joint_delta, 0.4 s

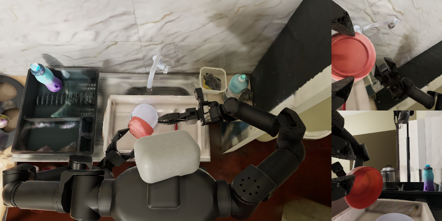R joints -69 -52 99 -96 -134 42 39, 311 26 209, -15 99 4, -3 3 -100, 29. L joints -7 77 -76 -113 -17 -37 54, 257 134 168, 69 -70 18, -54 -66 -53, 80. Camera 28 -10 1215, 31 1 -95, 1 -100 -1

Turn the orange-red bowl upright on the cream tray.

R510525497509496491505501 L500500500500500500500487
